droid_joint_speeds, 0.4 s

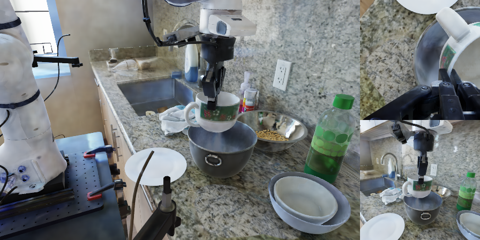R joints 2 -5 -27 -131 -3 125 23, 448 -209 401, -3 1 -100, 72 69 -2, 5. Camera 160 -680 631, 35 82 -45, 92 -39 0

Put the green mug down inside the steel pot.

[0.00, 0.08, -0.01, 0.06, 0.05, 0.02, -0.01, 1.00]
